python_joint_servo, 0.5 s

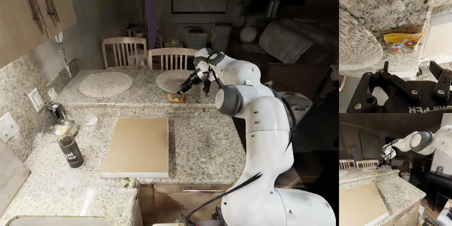R joints -7 54 13 -58 40 117 -88, 817 160 184, 16 71 -69, -95 29 7, 88. Camera -204 271 807, 79 -4 -62, -5 -100 0
arm.servo_j([-0.126, 0.935, 0.222, -1.021, 0.706, 2.042, -1.538])
arm.gripper.move(0.088)

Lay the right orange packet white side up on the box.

arm.servo_j([-0.114, 0.986, 0.243, -0.936, 0.699, 2.010, -1.617])
